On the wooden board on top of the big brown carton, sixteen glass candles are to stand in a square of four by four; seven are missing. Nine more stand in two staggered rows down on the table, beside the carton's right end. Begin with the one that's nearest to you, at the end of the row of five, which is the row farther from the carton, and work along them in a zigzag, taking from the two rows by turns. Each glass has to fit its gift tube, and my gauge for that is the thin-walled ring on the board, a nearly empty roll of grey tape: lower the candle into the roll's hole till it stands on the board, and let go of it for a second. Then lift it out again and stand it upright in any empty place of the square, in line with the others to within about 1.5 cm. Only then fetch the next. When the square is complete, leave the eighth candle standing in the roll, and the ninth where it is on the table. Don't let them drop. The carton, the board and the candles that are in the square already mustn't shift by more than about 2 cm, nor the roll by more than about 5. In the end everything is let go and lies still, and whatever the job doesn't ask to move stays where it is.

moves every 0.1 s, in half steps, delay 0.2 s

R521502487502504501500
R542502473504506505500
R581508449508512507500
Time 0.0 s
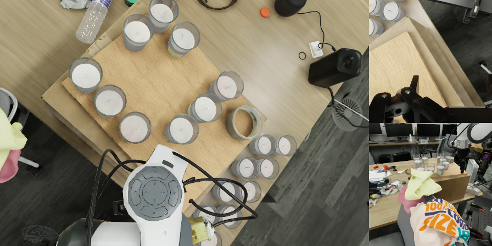C574 R533701229515598491405512471080e506593124

R609510428511516509500
R627516413516516509500
R628522407518516508500
R624530407518516508500
R618538408518516508500
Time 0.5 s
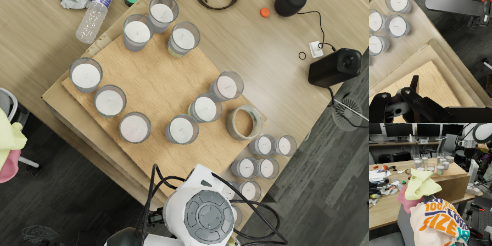C574 R552705218508599493402507483080e507594120

R614552415518514505500
R612562419518514505500
R608578426516514504500
R605592431516514504500
R595612441511512504500
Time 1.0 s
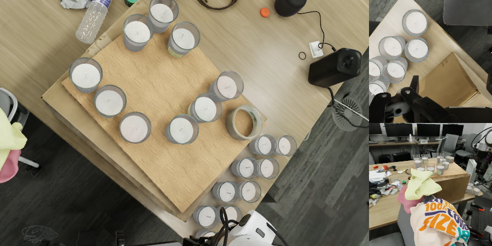C574 R574714202502600504400502496080e510595117

R586628449510512503500
R564636463503506502500
R550640473
R532628484495498497500
R523614488492496493500
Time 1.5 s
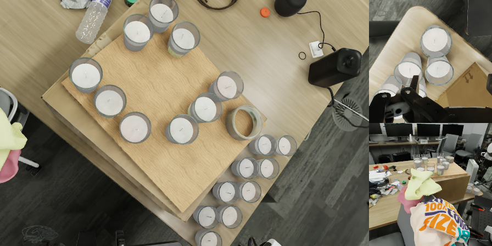C574 R587735192498599514400497505080e518595131

R517588486491496492500
R512564486491496492500
R512536495494496494500
R513514501
R514502503
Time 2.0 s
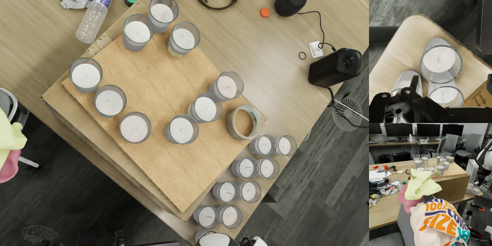C574 R586752189499600509400498504080e522597155

R515496506
R513494505
R513494505
R510496503
R505498503
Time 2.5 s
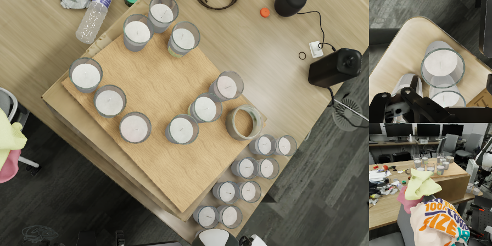C574 R587753189500600509400499503080e523598158

hold
hold
hold
hold
hold
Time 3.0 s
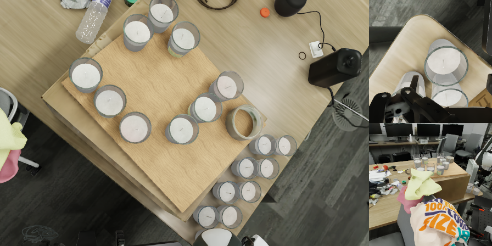C574 R588753190500599510400500503080e523599159

hold
R508514502
R515526506
R517540503
R516550500
R511556497
R509558496
R506556497
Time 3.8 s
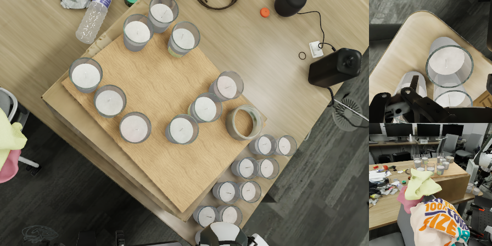C574 R589758191500599512400500504080e526601165

R506552497
R503544495
R499536493
R501524494
R504512497
